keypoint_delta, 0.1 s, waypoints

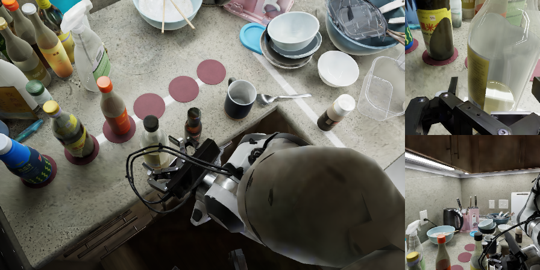R -57 756 263, -72 37 59, 63 0 78, 88. Camera 853, 7 92 38, 100 -7 0

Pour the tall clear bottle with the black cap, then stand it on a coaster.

R488506510527502535479501472
